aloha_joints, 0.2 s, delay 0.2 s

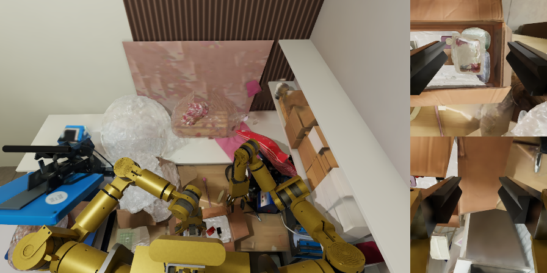R joints -34 86 65 -78 37 139 32, 334 -183 187, -21 -6 -98, 32 -95 -1, 44. L joints -12 106 4 -84 -109 86 53, 187 41 206, -10 6 -99, -22 97 8, 68. Camera -102 -38 1292, 63 4 -77, 6 -100 1
[-0.205, 1.849, 0.067, -1.474, -1.906, 1.504, 0.932, 0.75, -0.602, 1.503, 1.137, -1.360, 0.640, 2.418, 0.561, 0.48]

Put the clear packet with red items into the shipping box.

done
